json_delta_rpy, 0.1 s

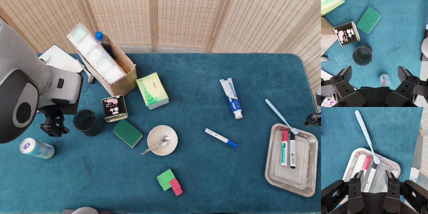R 390 -545 158, 0 1 -100, 14 -99 -1, 40. L 328 254 299, -2 1 -100, -100 -1 2, 85. Camera 152 -12 847, 36 2 -93, 5 -100 0

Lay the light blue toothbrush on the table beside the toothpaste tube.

{"right": {"position": {"x": 0.0, "y": -0.7, "z": 0.1}, "rotation": {"roll": 0.0, "pitch": 0.0, "yaw": 0.2}}}
